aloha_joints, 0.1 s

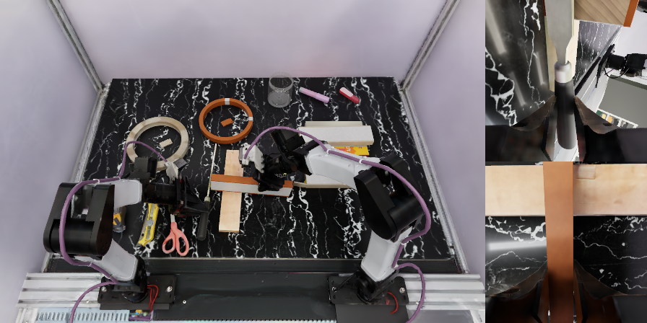R joints 33 104 64 -22 -34 -45, 292 -26 55, 3 68 -73, 100 -5 -1, 22. L joints -4 90 32 -11 58 -21, 213 141 55, 13 -86 -49, 2 -49 87, 20. Camera -174 7 949, 52 2 -85, 1 -100 -2
[-0.075, 1.569, 0.551, -0.185, 1.020, -0.368, 0.23, 0.569, 1.813, 1.119, -0.391, -0.595, -0.788, 0.25]

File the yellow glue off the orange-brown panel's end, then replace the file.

[-0.094, 1.483, 0.473, -0.207, 1.025, -0.334, 0.00, 0.569, 1.813, 1.119, -0.391, -0.595, -0.788, 0.00]
